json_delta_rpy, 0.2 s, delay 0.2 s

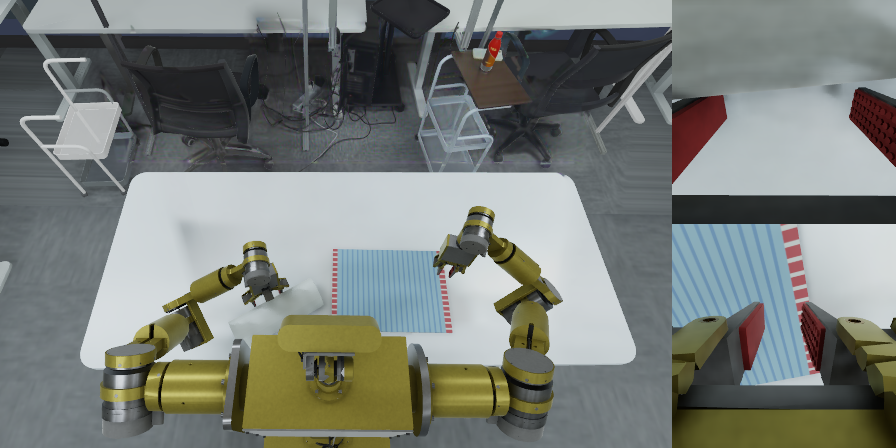R 395 -369 134, 0 0 -100, -24 -97 0, 29. L 334 212 18, -5 3 -100, -45 89 5, 83. Camera -111 -1 1320, 49 -1 -87, 1 -100 2

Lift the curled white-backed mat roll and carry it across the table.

{"right": {"grip": 0.38}, "left": {"position": {"x": 3.2, "y": 2.9, "z": 12.2}, "rotation": {"roll": -0.1, "pitch": -0.1, "yaw": 0.2}}}
